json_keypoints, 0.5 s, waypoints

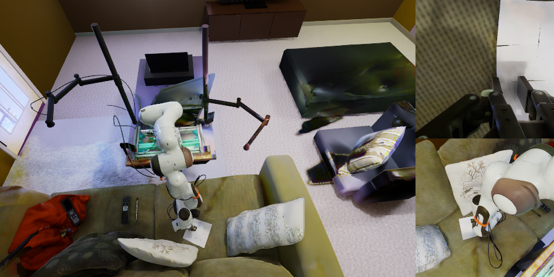R 498 87 -1, -1 -1 -100, 46 89 -1, 23. Camera 905 190 1648, -58 5 -81, 9 100 0
{"arm": {"points": [498.9, 88.4, 119.2, 488.3, 68.1, -0.5, 508.0, 106.1, -1.1]}}

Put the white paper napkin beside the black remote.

{"arm": {"points": [489.9, 90.0, 111.1, 483.1, 76.6, -8.8, 496.1, 101.6, -9.0]}}
